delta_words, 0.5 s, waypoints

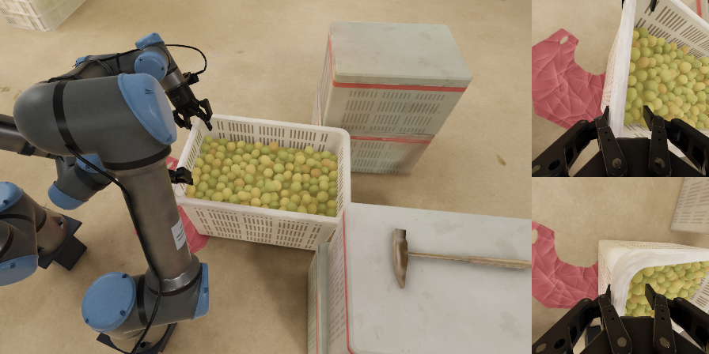R -213 791 748, 39 88 -27, 92 -40 0, 57. L -247 786 526, 36 87 34, 92 -38 0, 57. Camera 1073, 0 82 57, 100 0 0

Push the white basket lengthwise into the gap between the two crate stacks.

R right 11 up 6 near 3 tipright 1 close 1 L right 7 up 6 near 2 tipright 1 close 1
